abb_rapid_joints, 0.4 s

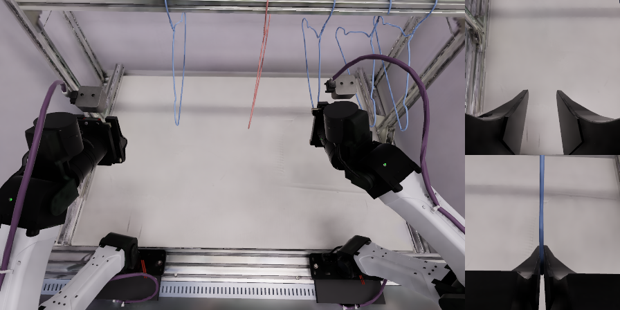R joints 38 59 65 -34 34 15, 293 -190 302, 91 2 -40, 3 -100 2, 4. L joints -11 43 69 -54 -7 -4, 220 288 325, 88 -3 -48, -4 -100 -1, 35. Camera -115 14 853, 49 1 -87, 2 -100 0
T_ROB_R: MoveAbsJ [38.1,59.2,64.5,-33.8,33.5,14.7], vmax, fine, tool0;
T_ROB_R: g_MoveTo 3.6;
T_ROB_L: MoveAbsJ [-10.8,42.9,68.9,-53.9,-7.5,-3.8], vmax, fine, tool0;
T_ROB_L: g_MoveTo 35.4;

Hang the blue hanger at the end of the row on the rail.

T_ROB_R: MoveAbsJ [38.1,60.2,64.7,-34.2,33.8,14.8], vmax, fine, tool0;
T_ROB_R: g_MoveTo 0.0;
T_ROB_L: g_MoveTo 36.3;
